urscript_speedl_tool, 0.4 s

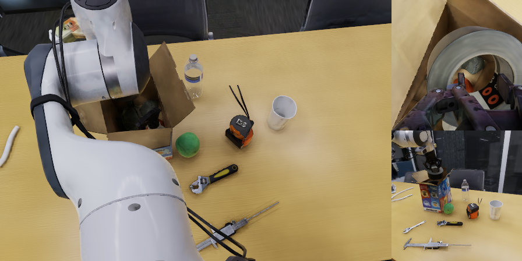R -192 569 465, -16 93 33, 74 -12 66, 47. Camera 866, 0 89 46, 100 0 0

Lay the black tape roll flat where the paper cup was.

speedl(in_tool([-0.042, 0.087, -0.176, 0.01, -0.03, -0.44]), a=5)
rq_move(74)
